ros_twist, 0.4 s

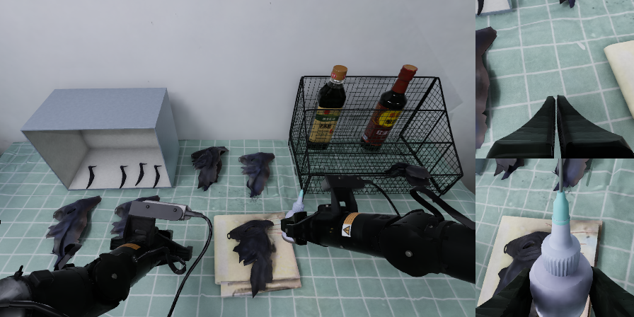R 277 -86 111, 50 43 -75, 26 -90 -35, 43. L 271 174 77, 66 -13 -74, -17 -99 3, 0. Camera 26 38 561, 69 -2 -72, -2 -100 1

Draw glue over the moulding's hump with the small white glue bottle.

right_twist: {linear: {x: -0.011, y: -0.103, z: -0.064}, angular: {x: -0.44, y: -0.93, z: 0.98}}
right_gripper: {position: 0.037}
left_twist: {linear: {x: 0.117, y: 0.233, z: -0.035}, angular: {x: -0.05, y: 0.37, z: 0.42}}
left_gripper: {position: 0.000}
